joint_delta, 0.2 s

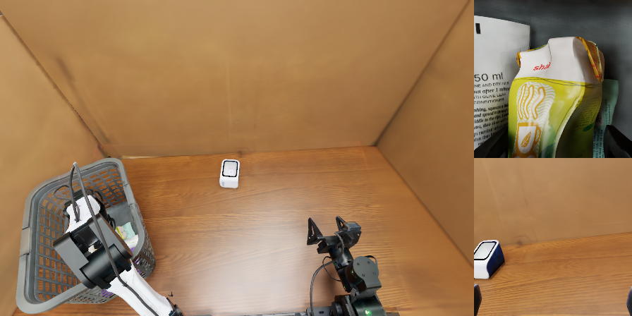R joints 3 2 1 -2 -2 12, 245 -232 207, 100 9 -2, 9 -98 -18, 100. L joints 42 120 93 -60 -16 -79, 278 554 76, -14 23 -96, 86 51 0, 60. Camera -40 59 851, 67 -2 -74, -5 -100 -2

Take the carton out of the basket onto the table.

L500502497501501510495
